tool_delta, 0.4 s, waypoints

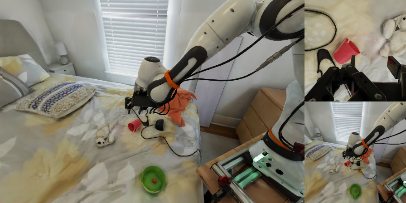R -93 465 571, -29 95 11, -93 -26 -25, 60. Camera 667, 2 56 83, 100 -3 0

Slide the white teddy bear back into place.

R532590634495498497500
